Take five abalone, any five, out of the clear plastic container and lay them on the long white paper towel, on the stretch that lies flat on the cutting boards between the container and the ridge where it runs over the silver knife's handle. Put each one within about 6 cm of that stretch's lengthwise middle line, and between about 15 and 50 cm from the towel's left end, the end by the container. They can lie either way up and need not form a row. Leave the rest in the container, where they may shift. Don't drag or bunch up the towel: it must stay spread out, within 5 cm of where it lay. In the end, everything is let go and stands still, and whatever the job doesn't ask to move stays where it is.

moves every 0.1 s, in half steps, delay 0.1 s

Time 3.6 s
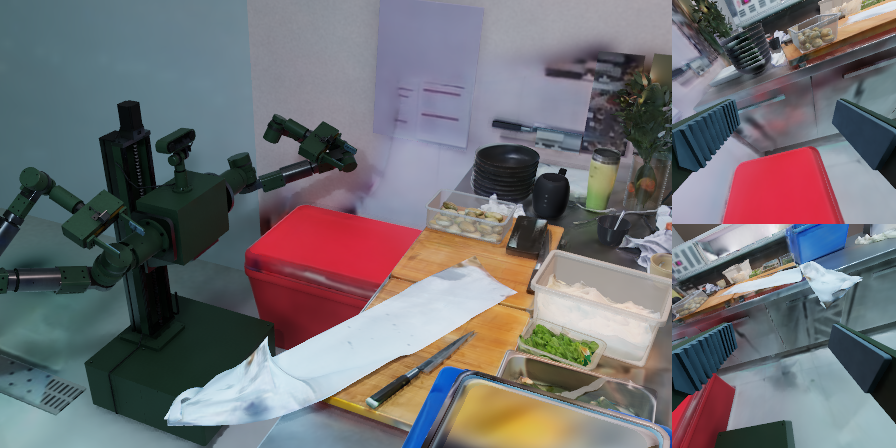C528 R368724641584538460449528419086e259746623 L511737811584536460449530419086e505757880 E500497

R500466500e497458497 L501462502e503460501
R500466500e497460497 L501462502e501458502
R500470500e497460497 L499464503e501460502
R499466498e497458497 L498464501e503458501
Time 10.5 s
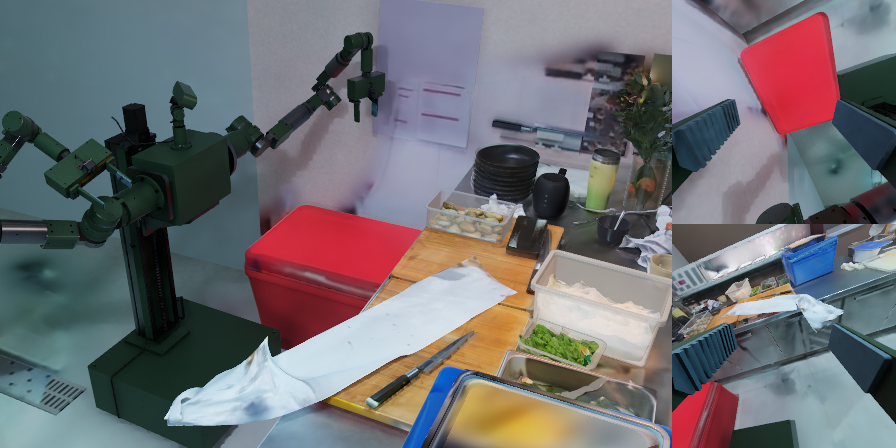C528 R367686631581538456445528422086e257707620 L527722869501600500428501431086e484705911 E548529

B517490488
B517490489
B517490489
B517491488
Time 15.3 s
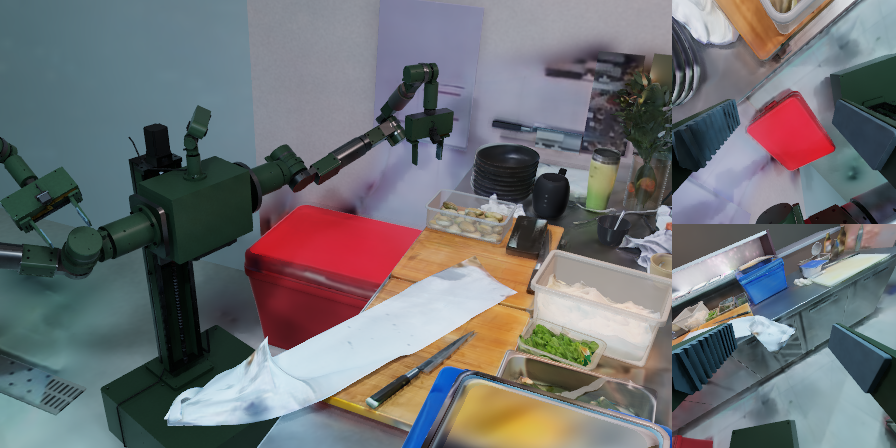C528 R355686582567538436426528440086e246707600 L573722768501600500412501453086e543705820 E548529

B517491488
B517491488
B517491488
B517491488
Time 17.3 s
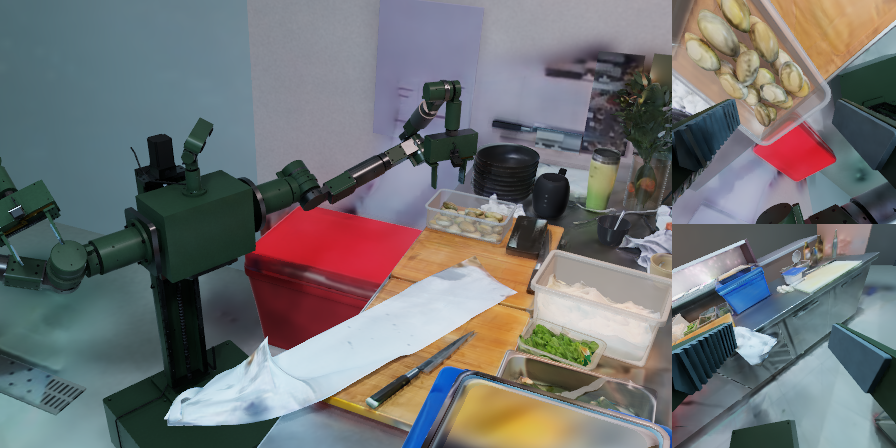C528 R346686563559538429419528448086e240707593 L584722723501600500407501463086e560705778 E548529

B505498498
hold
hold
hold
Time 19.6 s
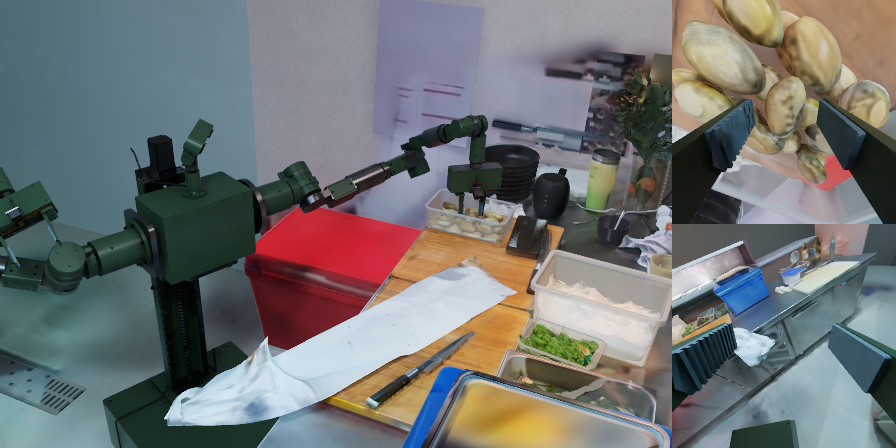C528 R345686562558538428419528449086e239707593 L602746722500600500402500482057e561715779 E548529

L500504500
L500506500
L500504500
L500504500
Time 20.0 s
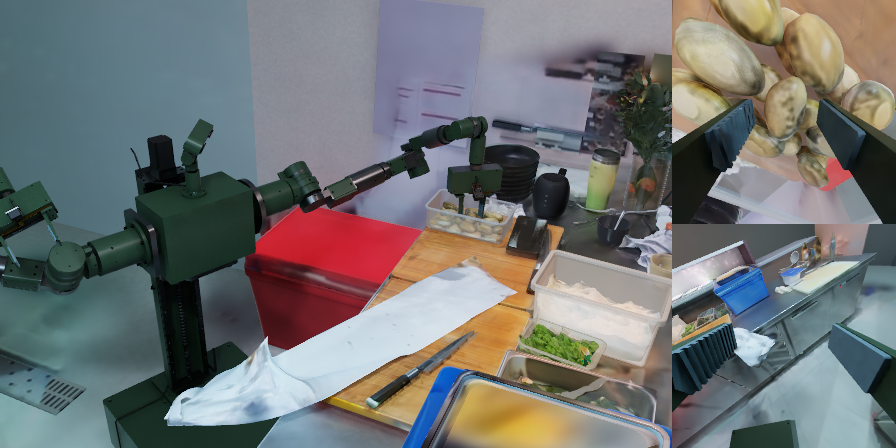C528 R345686562558538428419528449086e239707593 L602747722500600500402500482057e561716779 E548529

hold
L500504500
L500506500
L500504500
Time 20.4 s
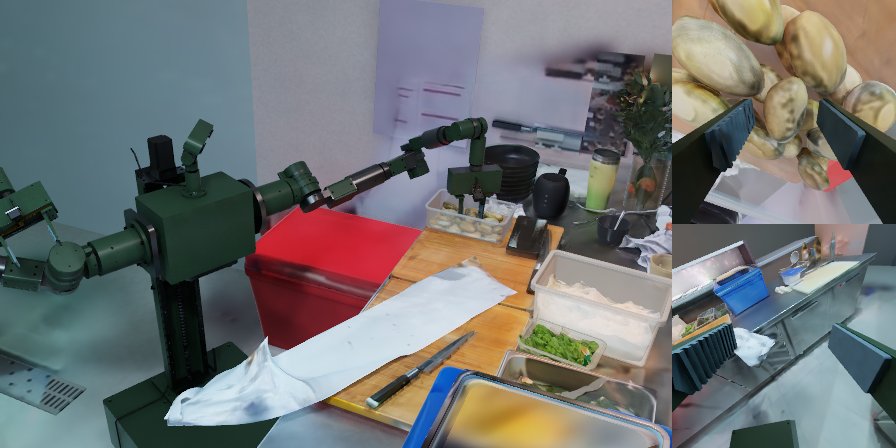C528 R345686562558538428419528449086e239707593 L602748722500600500402500482057e561716780 E548529

L500504500
L500504500e496492506
L500504500e496492508
L502502500
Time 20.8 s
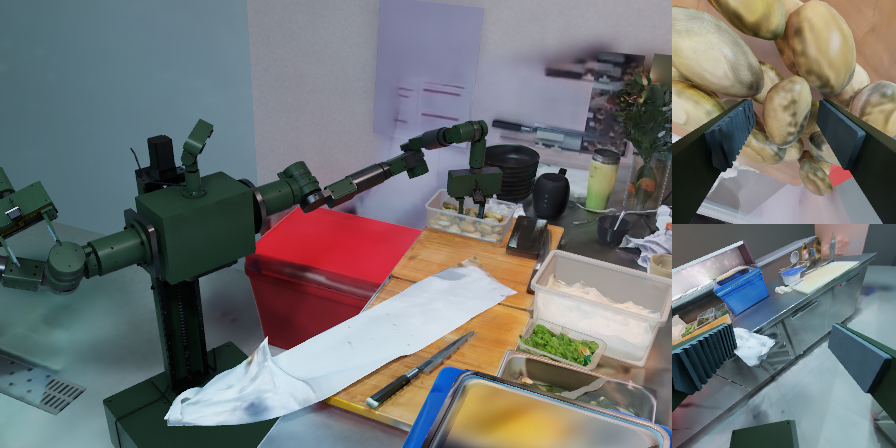C528 R345686562558538428419528449086e239707593 L603750722500600501402500481057e560716780 E548529

L500504500
L500504500
L500504500
L500504500
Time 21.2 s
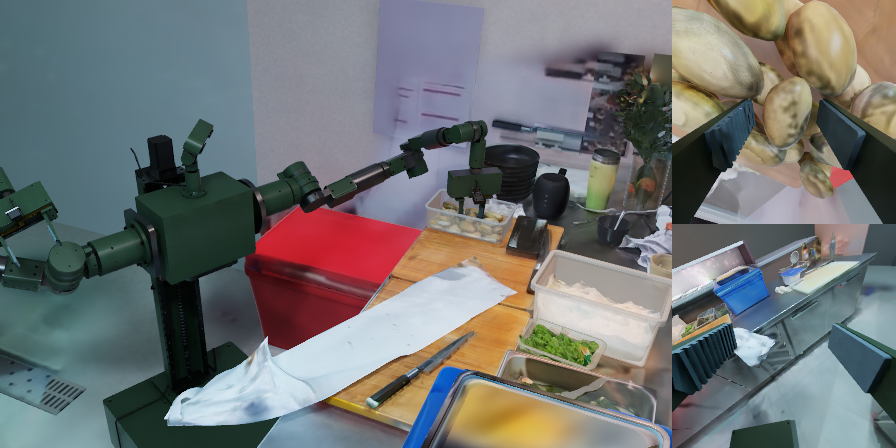C528 R345686562558538428419528449086e239707593 L603750722500600501402500481057e560716781 E548529

hold
hold
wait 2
L500500500500500500494
L500500500500500500494
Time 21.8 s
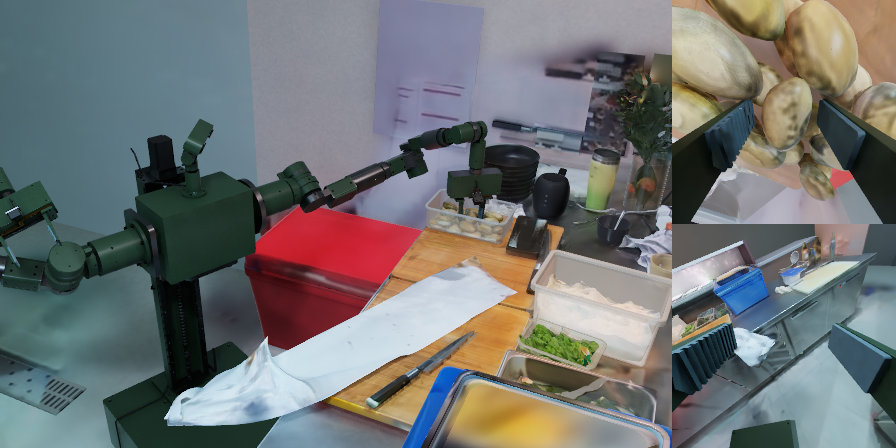C528 R345686562558538428419528449086e239707593 L602750722500600500402500481055e560716781 E548529

L500500500500500500488
L500498500500500500488
L500498500500500500488
L500500500500500500488
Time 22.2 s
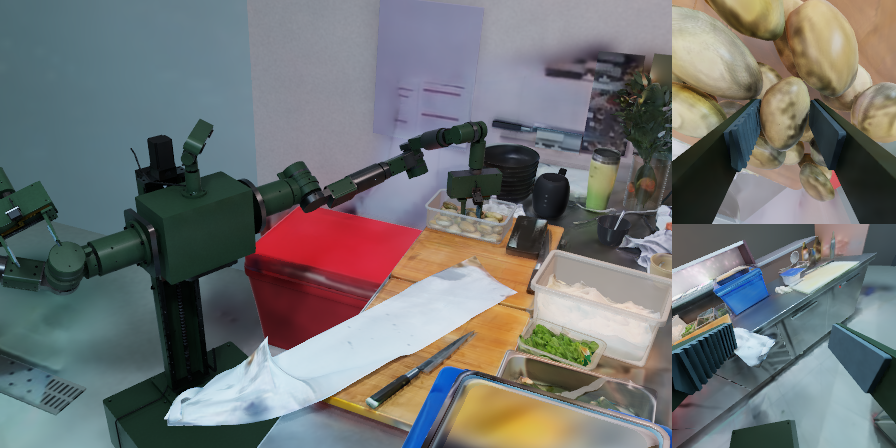C528 R345686562558538428419528449086e239707593 L602751722500600500402500481040e560716781 E548529

L500500500500500500488
L500498500500500500488
L500498500500500500494
L500500500500500500494
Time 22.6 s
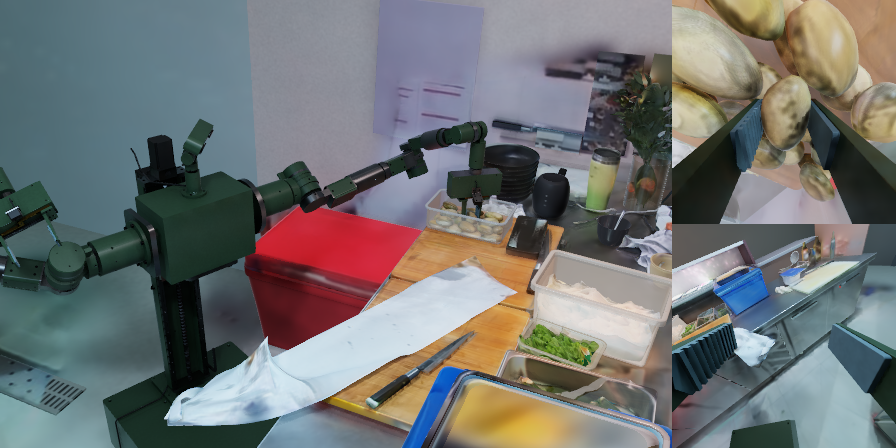C528 R345686562558538428419528449086e239707593 L602751722500600500402500481037e560716781 E548529

L500500500500500500494
L500498500500500500504
hold
hold
L500474500
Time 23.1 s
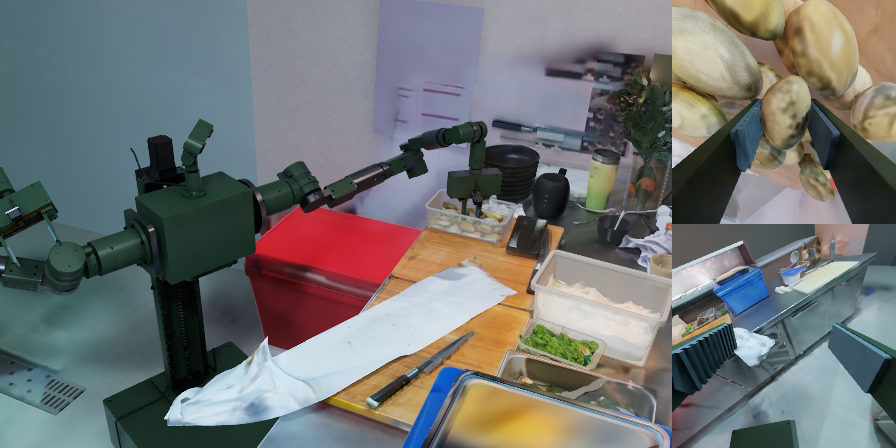C528 R345686562558538428419528449086e239707593 L602751722500600500402500481037e560715781 E548529

L500450500
L500420500
L500396500
L489396464
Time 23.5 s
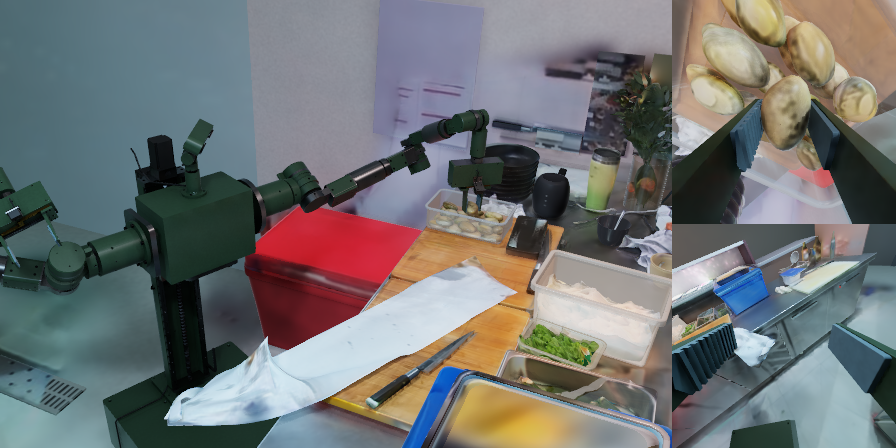C528 R345686562558538428419528449086e239707593 L602739722500600501402500480037e561709777 E548529

L478404431
L469444401
L462480381
L458500375e498444436
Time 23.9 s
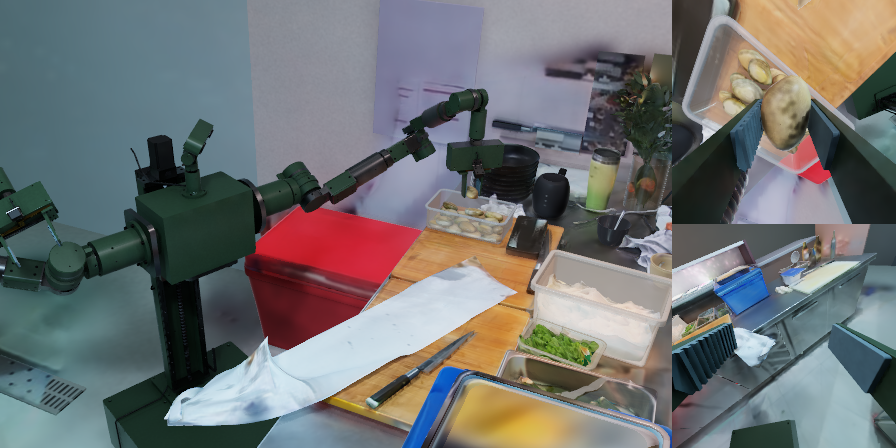C528 R345686562559538428419528449086e239707593 L597723707500600500402500480037e561694766 E548529

L460508377e498448432
L460510375
L458510373
L458510375
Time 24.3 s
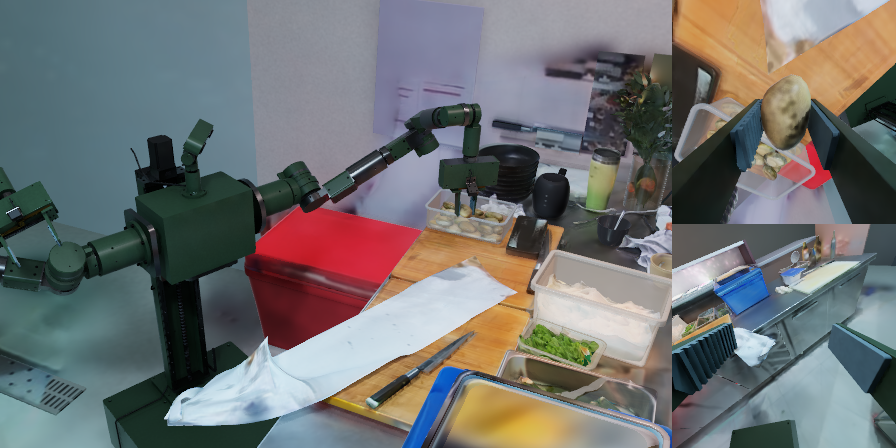C528 R345686562559538428419528449086e239707593 L589725680500600500402500481037e561684750 E548529

L458510375
L458512375
L458512373e490490392
L458518375e488500388
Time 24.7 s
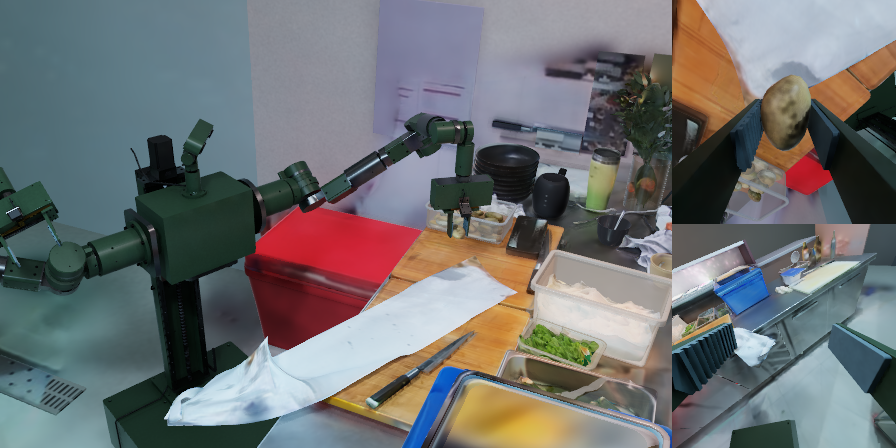C528 R345686562559538428419528449086e239707593 L580727654500600500402500481037e558678729 E548529

L458526375
L462540387
L465556395
L476570427
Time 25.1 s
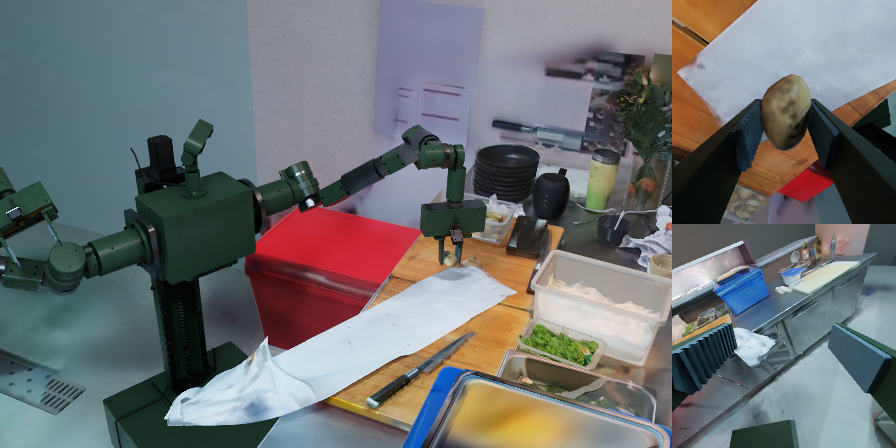C528 R345686562558538428419528449086e239707593 L572734628500600500402500481037e555679708 E548529

L482578455
L491572478e520540491
L498560494e522538503
L500542500
